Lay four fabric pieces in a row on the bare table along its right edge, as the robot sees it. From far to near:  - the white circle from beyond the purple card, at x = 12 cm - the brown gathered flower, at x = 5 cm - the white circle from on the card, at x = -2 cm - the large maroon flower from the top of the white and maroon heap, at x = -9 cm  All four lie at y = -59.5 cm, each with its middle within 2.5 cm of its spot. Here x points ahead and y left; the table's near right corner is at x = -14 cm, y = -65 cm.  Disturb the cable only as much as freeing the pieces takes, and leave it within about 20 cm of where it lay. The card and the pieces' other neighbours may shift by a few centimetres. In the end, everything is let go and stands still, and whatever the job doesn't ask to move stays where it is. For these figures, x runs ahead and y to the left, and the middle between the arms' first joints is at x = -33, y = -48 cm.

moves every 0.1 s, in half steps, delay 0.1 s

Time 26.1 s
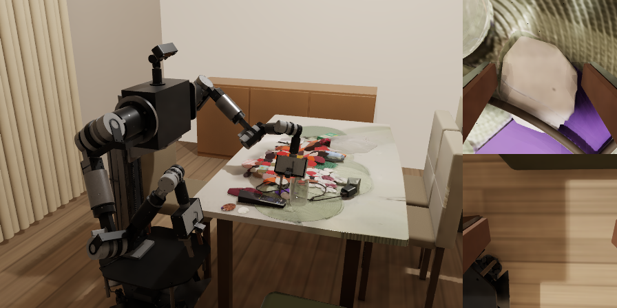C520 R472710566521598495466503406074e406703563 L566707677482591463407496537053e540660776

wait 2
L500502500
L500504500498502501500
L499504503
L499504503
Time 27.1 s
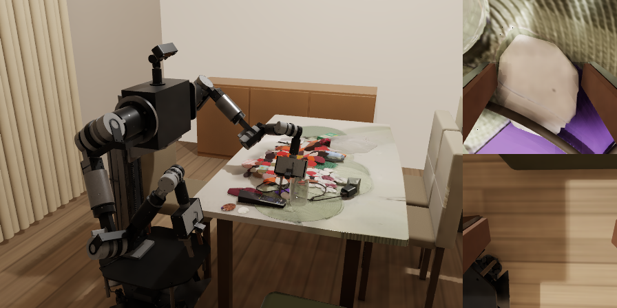C520 R472710566521598495466503406074e406703563 L566708677481591462407496538053e540661777

L500500500
hold
L500500500
L499498503
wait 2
L500502500
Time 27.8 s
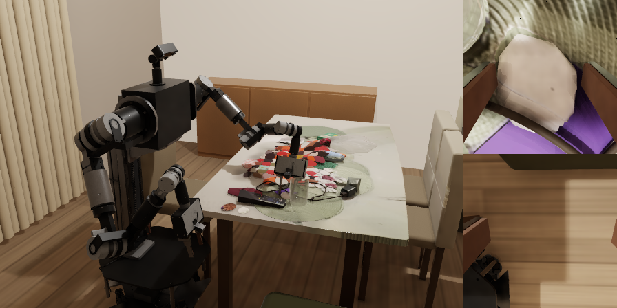C520 R472710566521598495466503406074e406703563 L566708677481591462408496538053e540661777

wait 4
L500500500500500500495
L500500500500500500495
L500500500500500500492
L500500500500500500492
L500500500500500500492
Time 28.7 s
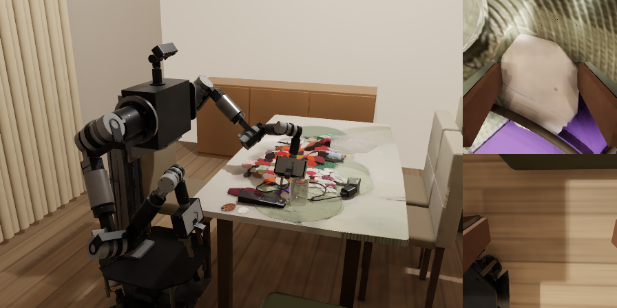C520 R472710566521598495466503406074e406703563 L566708677481591462408496538047e540661777

L500500500500500500495
L500500500500500500495
L500500500500500500506
hold
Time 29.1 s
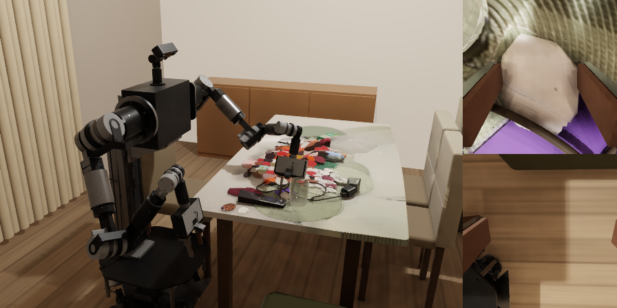C520 R472710566521598495466503406074e406703563 L566708677481591462408496538047e540661777

hold
hold
L498498501
L496496499
L487496498
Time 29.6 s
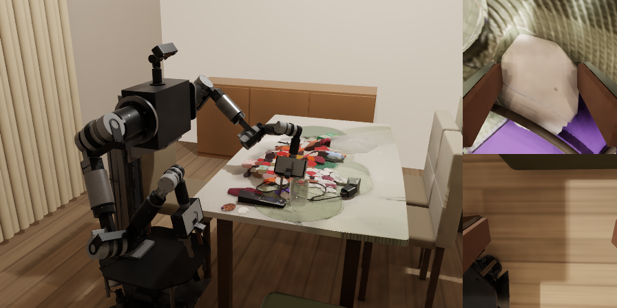C520 R472710566521598495466503406074e406703563 L565708677481591462407496538047e540661777

L480496499
L478496497
L476496498
L470484500
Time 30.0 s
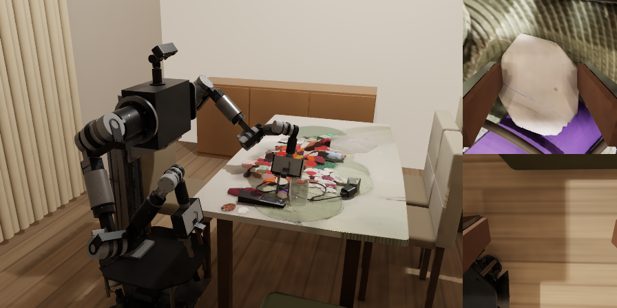C520 R472710566521598495466503406074e406703563 L561707677481591462407496538047e539663778

L465474502
L451458499
L436444493502502499500e505490496
L430442483499508498500e504482482
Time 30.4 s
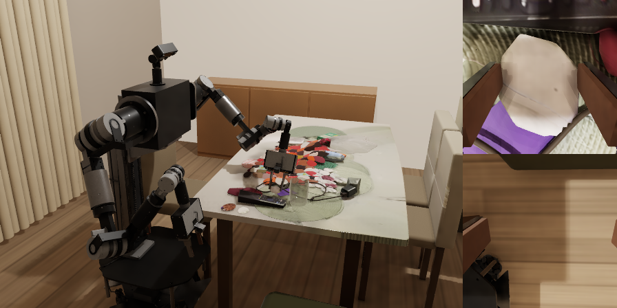C520 R472710566521598495466503406074e406703563 L551699677481591463407496538047e539664778

L429444474499510498500
L433448473500510500500
L436450476499510498500
L466472487
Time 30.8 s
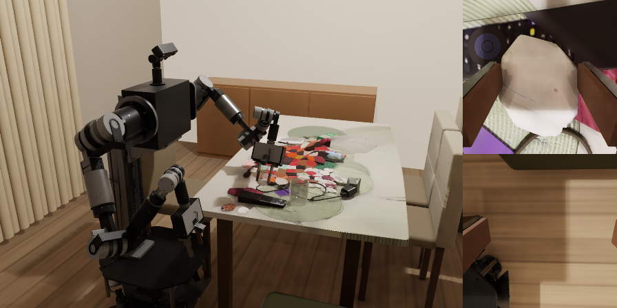C520 R472710566521598495466503406074e406703563 L536688672479591464410497544047e538660772

L492494496
hold
hold
L470510487500510500500e490504484
L393534457502534499500e462514448
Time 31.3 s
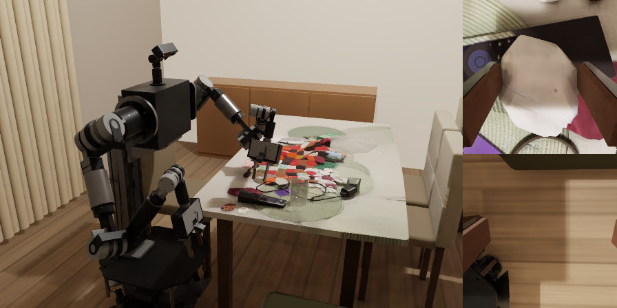C520 R472710566521598495466503406074e406703563 L532686670479591465412497547047e536659768

L315552435502558499500e432520410
L281548434499570498500e413518399
L298530447497564497500e416510409
L368512469495540498500e444504444
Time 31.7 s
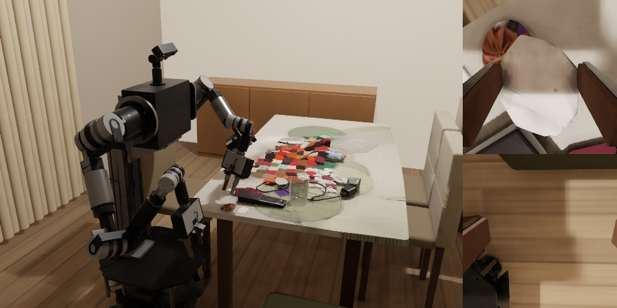C520 R472710566521598495466503406074e406703563 L493696657467592477440499580047e524662753

L450502490497514499500e478502480
L493500498
hold
hold
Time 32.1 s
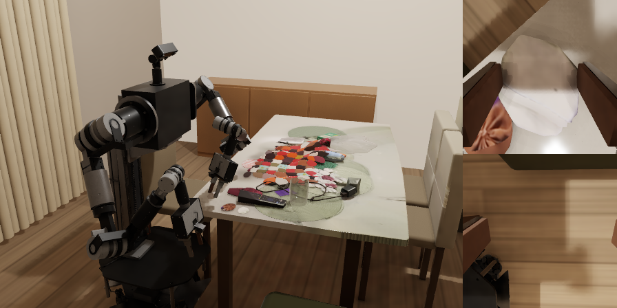C520 R472710566521598495466503406074e406703563 L482697655466592480450500586047e517663746

hold
L500524500e491518503
L500568500e470550511
L499574503e464554513
L496536501e483526506
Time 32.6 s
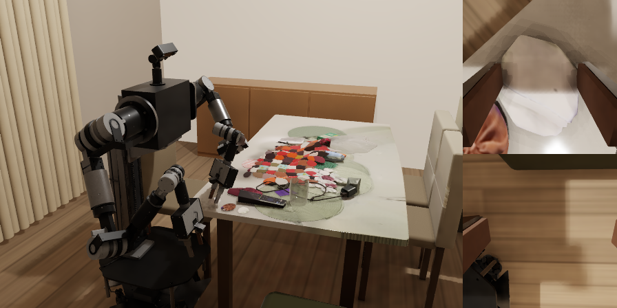C520 R472710566521598495466503406074e406703563 L482705655466592480450501587047e514668748

L496508501
L498500501
hold
hold
L500500500500500500517
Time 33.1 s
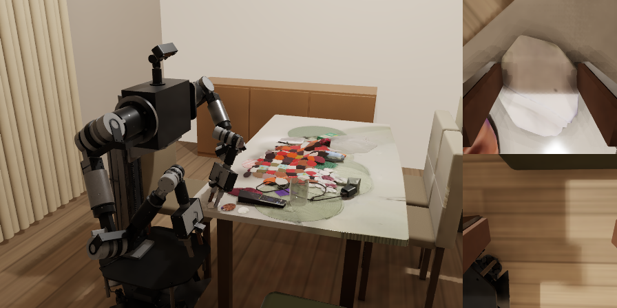C520 R472710566521598495466503406074e406703563 L482708655466592480450500587047e512671748

L500500500500500500517
L500500500500500500506
hold
hold
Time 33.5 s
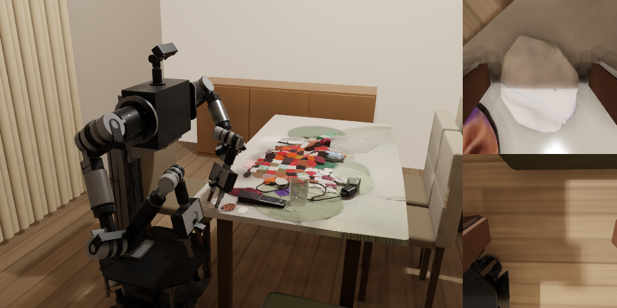C520 R472710566521598495466503406074e406703563 L482708655466592480450500587063e512671748

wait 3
L501482502
L503466501
L518448508500494500500
L534434518500490500500
L549438525500484500500
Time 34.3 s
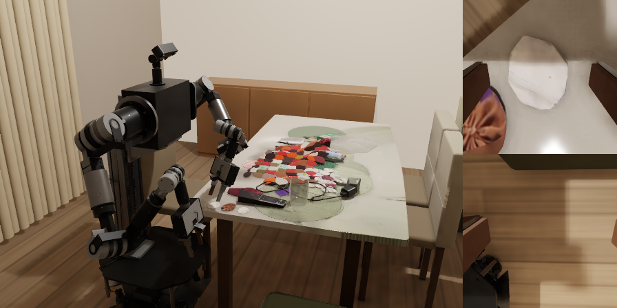C520 R472710566521598495466503406074e406703563 L485699657466592479447500585063e515668748

L561446533500480500500
L561452533500482500500
L558454530500482500500
L531476516500490500500e528484520
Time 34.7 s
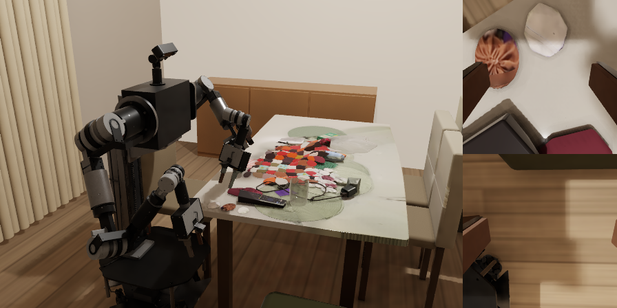C520 R472710566521598495466503406074e406703563 L497687664469592475436499577063e522665753

L505496502e516490509
hold
hold
hold
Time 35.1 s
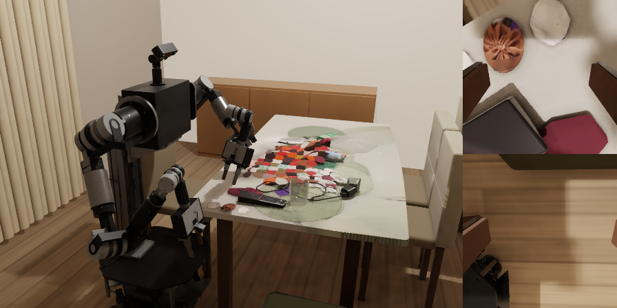C520 R472710566521598495466503406074e406703563 L499685665470592474434500575063e526663756

L554512502502482499500e516500520
L698538520507438502500e556492567
L860552573511394500500e592476620
L737530562508432499500e558480579
L768512614503424497500e557470594
